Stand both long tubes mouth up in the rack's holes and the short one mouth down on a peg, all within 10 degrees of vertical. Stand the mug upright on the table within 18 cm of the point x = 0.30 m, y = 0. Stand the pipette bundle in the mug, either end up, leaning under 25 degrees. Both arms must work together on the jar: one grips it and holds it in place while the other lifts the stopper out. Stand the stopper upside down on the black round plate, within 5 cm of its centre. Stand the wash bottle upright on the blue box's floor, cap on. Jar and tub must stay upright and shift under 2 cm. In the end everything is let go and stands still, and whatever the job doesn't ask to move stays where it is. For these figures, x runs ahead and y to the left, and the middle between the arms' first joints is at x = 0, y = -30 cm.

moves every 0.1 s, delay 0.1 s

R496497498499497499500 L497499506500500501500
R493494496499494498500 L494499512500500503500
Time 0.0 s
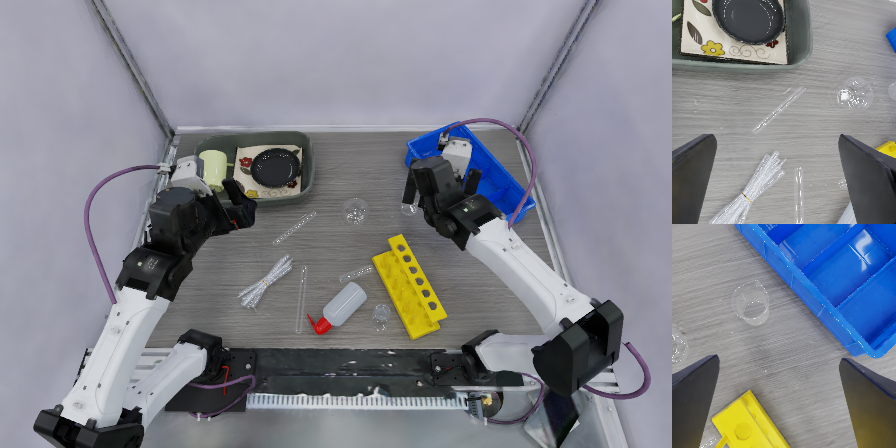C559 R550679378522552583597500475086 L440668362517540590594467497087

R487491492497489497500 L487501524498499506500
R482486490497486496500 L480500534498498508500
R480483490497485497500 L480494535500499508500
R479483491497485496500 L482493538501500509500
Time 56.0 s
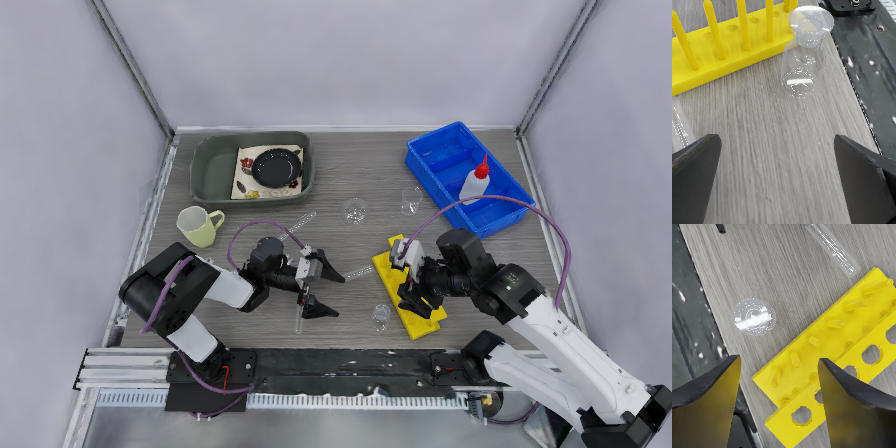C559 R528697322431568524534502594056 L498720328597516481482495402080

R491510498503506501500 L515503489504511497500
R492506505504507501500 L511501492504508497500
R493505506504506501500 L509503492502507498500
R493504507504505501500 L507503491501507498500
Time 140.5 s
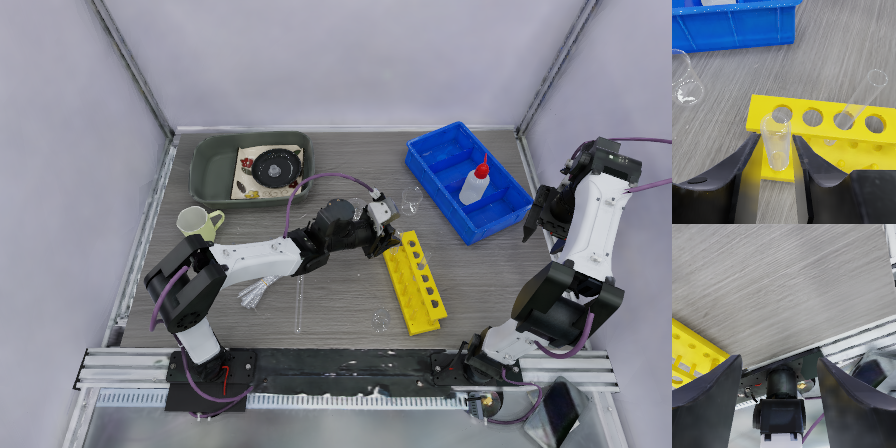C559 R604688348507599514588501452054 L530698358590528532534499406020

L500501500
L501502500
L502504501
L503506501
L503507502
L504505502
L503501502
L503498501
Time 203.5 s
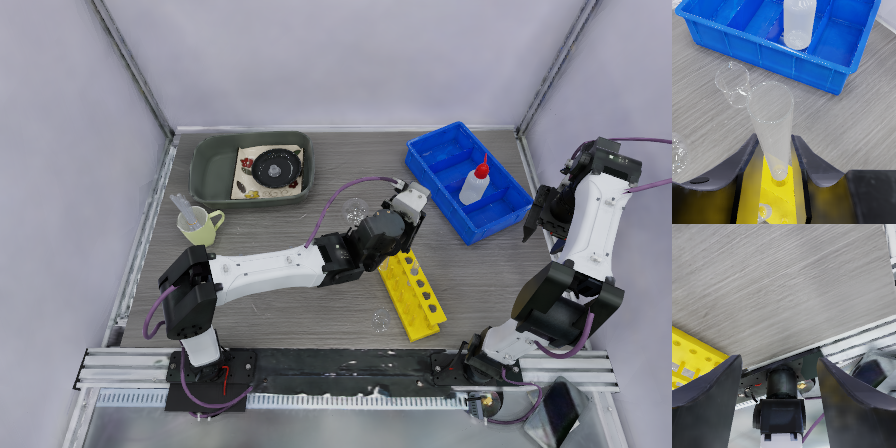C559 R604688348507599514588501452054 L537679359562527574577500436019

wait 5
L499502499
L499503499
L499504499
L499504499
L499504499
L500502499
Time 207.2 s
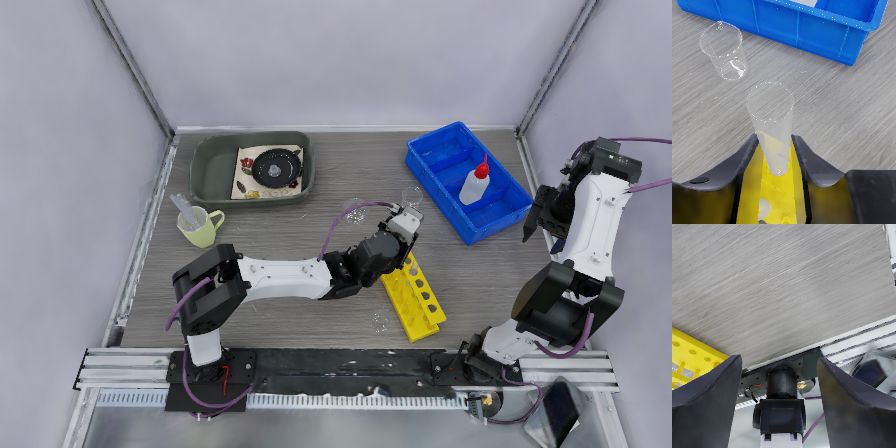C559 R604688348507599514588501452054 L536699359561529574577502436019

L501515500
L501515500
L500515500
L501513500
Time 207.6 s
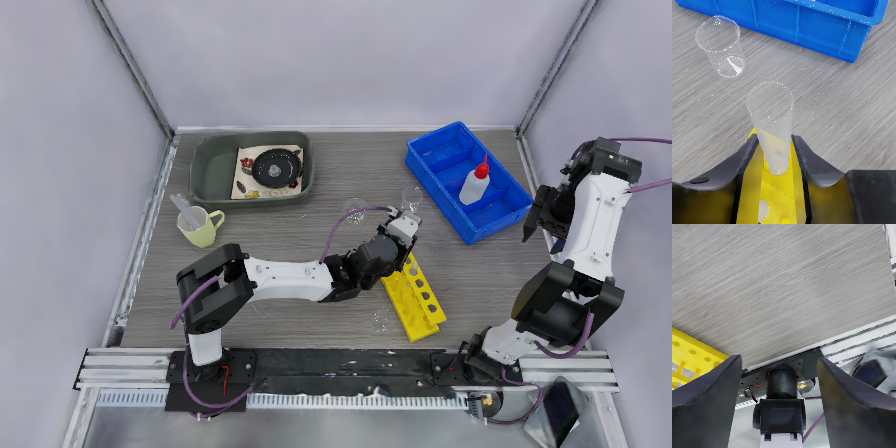C559 R604688348507599514588501452054 L536702359561528574577501436019

L501509500
L501505500
L501504500
L501504500
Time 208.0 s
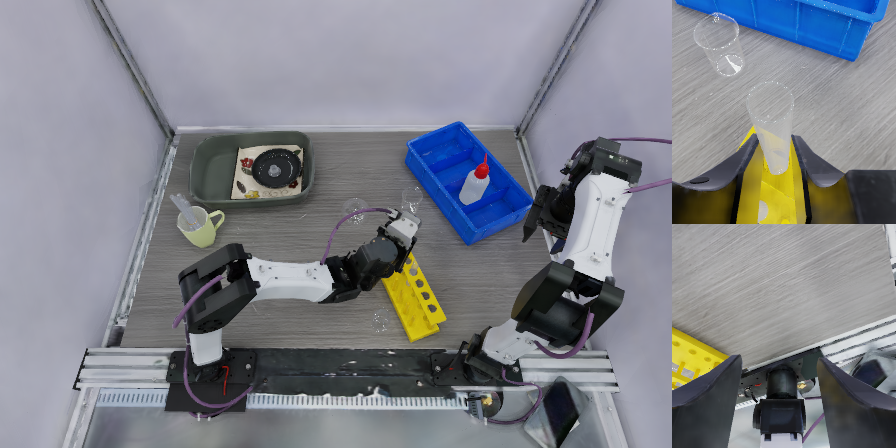C559 R604688348507599514588501452054 L536703359561528574577501436019

L501504500
L501504500
L501504500
L501504500
L501503500
L501502500
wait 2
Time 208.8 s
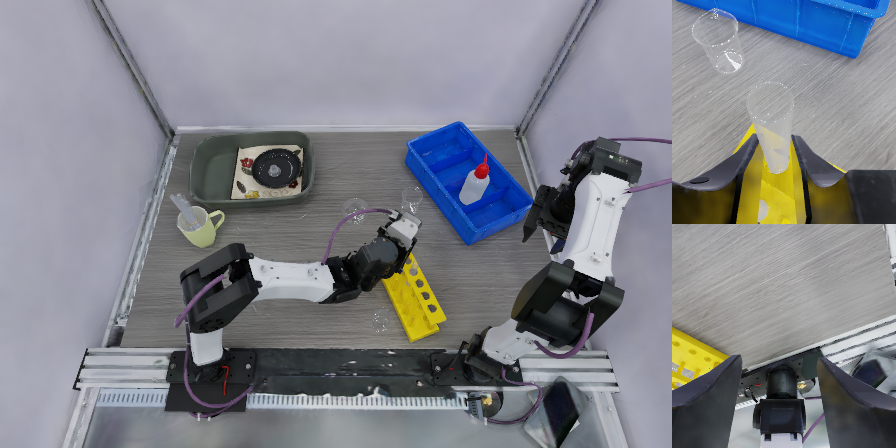C559 R604688348507599514588501452054 L536704359561529574577501436019

hold
L501499500500500499516
L501499500500500499516
L501499500500500499515
hold
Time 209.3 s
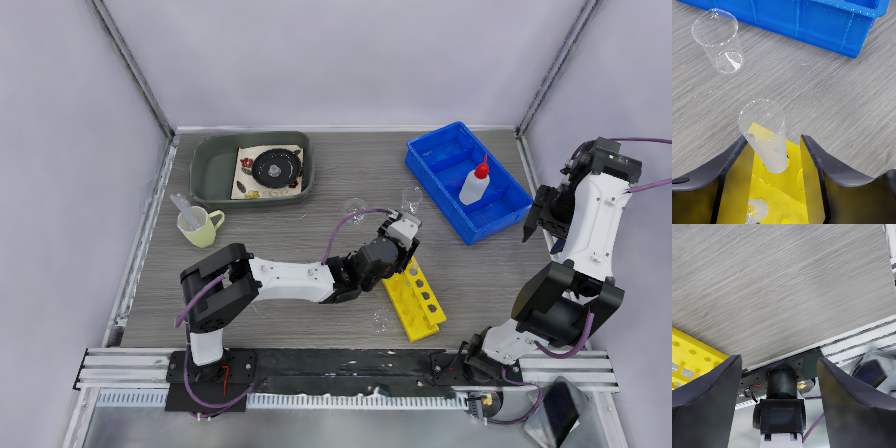C559 R604688348507599514588501452054 L536704359561529574577501436033

hold
hold
hold
L497497496
L493497492
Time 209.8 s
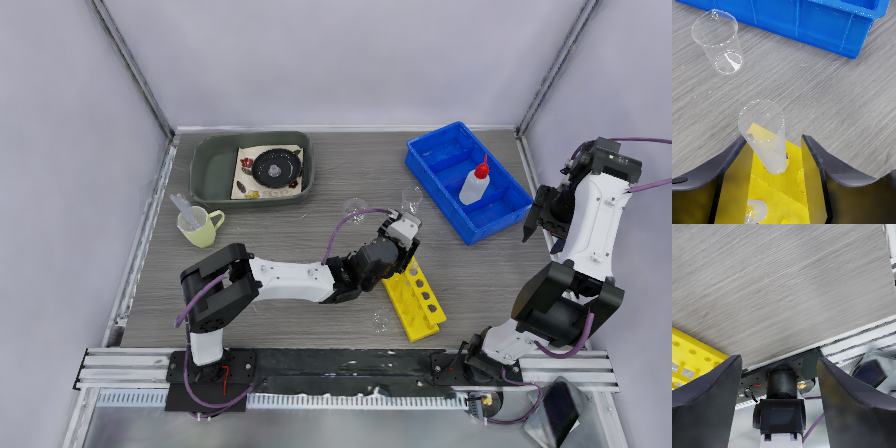C559 R604688348507599514588501452054 L536704359561528574577501436033

L483492482
L474488475500499501500
L474483479
L474466479
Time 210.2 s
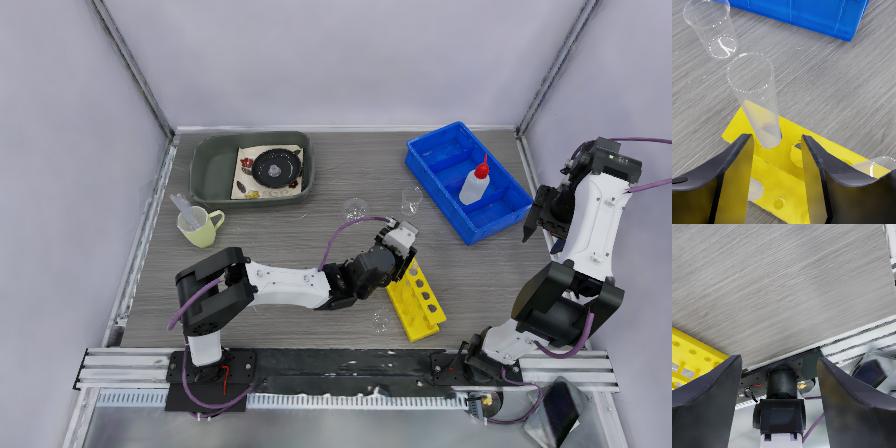C559 R604688348507599514588501452054 L534705353562530572575502434033

L471462480
L471468481500498502500
L474473483500498502500
L480487492499498504500
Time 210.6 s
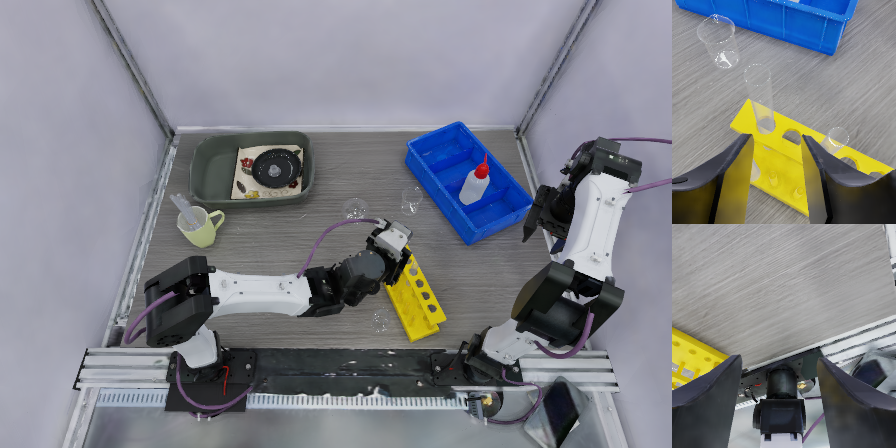C559 R604688348507599514588501452054 L530692347564525572575499434033

L483501497499497505500
L486507500499498506500
L488504500499498504500
L489503500499498503500
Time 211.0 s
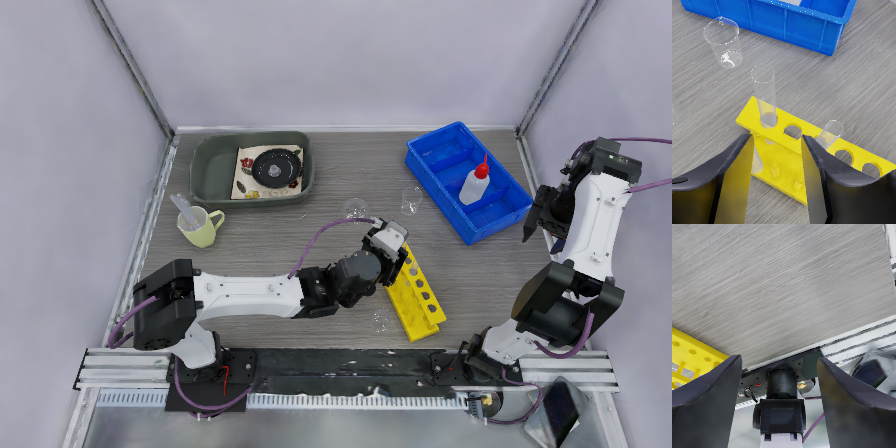C559 R604688348507599514588501452054 L528690346564526573575499434033

L489502500499498503500
L490501500
L492499500
L495500501
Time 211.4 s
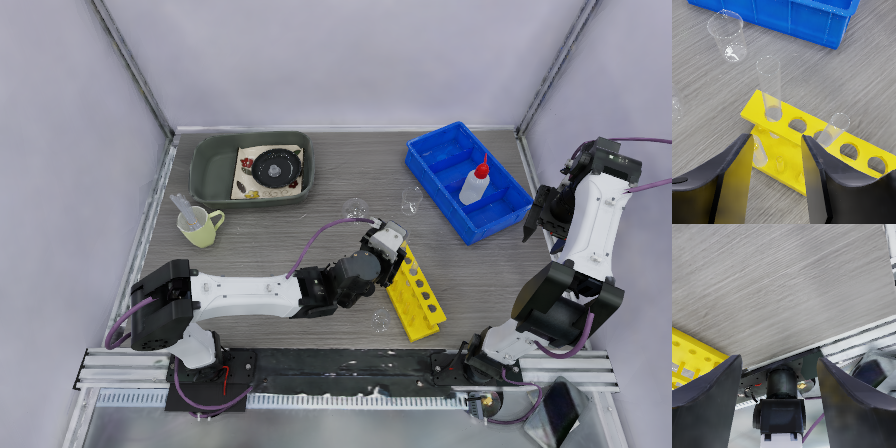C559 R604688348507599514588501452054 L526690345562528573576501435033

L498502501
L500503500
L500503500
hold
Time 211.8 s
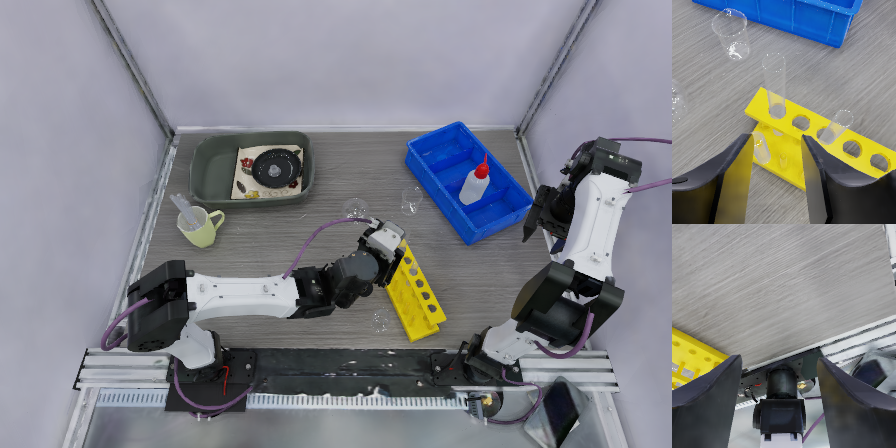C559 R604688348507599514588501452054 L525690345562528573576501435033

hold
hold
hold
hold
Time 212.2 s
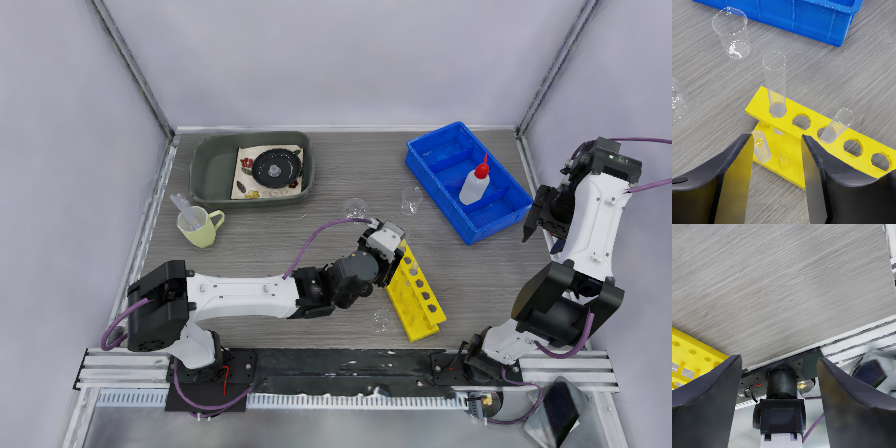C559 R604688348507599514588501452054 L525690345562528573576501435033

hold
hold
hold
hold
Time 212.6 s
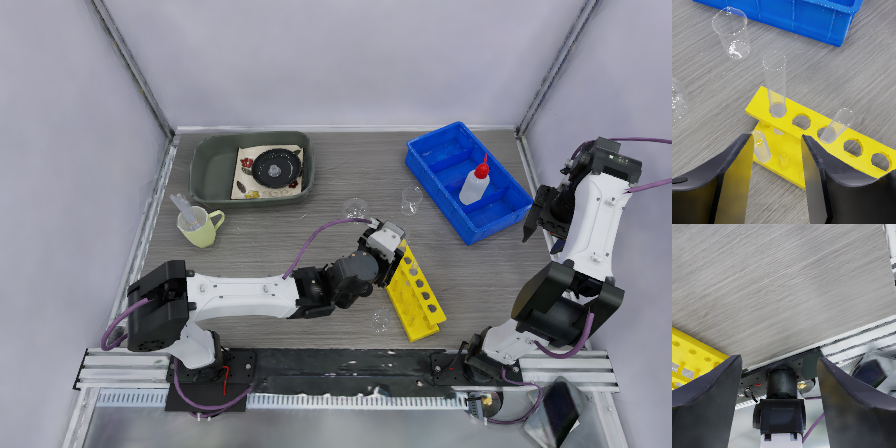C559 R604688348507599514588501452054 L525690345562528573576501435033

hold
hold
hold
hold
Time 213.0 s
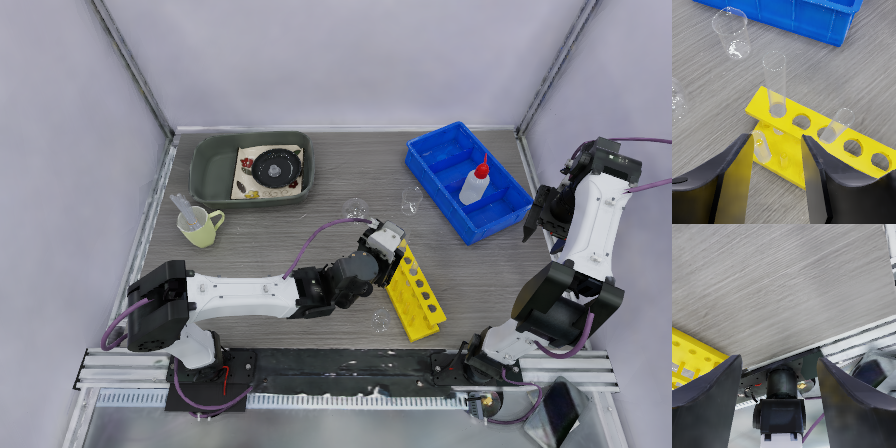C559 R604688348507599514588501452054 L525690345562528573576501435033

done
